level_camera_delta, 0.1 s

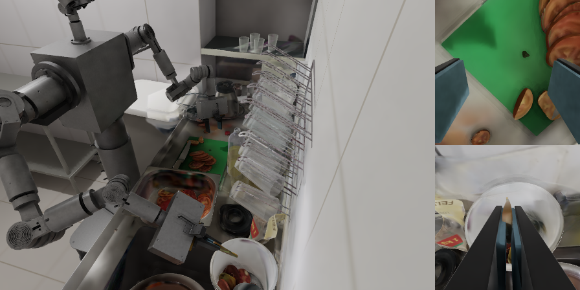R -9 624 365, 83 53 -16, -29 17 -94, 3. L -18 760 1086, 7 96 -28, -83 -10 -55, 63. Camera 888, 0 63 78, 100 0 0

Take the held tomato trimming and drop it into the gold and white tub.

R500500500500500500497 L483547574514459511501
